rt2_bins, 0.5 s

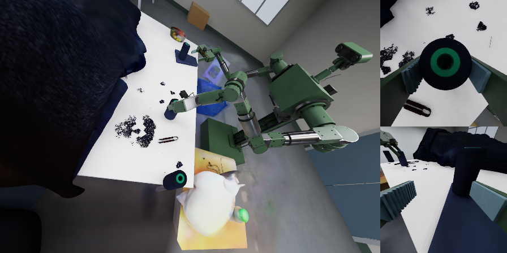R 729 -338 90, 72 66 -24, 67 -74 0, 86. L 840 272 96, 37 -37 -85, -72 -70 -1, 57. Base. Camera 938 654 495, -35 -55 -76, -90 -4 44

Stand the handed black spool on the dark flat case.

0 126 209 131 128 129 154 0 121 100 155 129 130 121 206 128 128 128
